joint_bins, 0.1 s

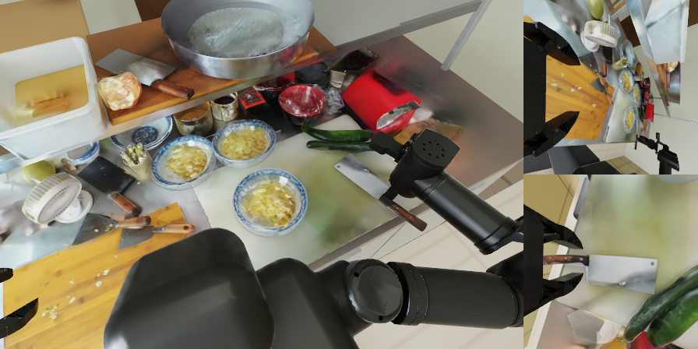R joints 72 -60 -73 -131 3 82 86, 190 -576 64, 3 1 -100, 33 -94 0, 54. L joints 31 53 61 -138 38 51 -77, 319 323 195, 39 -72 -57, -88 -47 0, 94. Camera -20 -46 819, 50 -24 -83, -44 -90 0

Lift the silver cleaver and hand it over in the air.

124 128 135 129 126 128 123 135 128 128 128 128 128 128 128 255
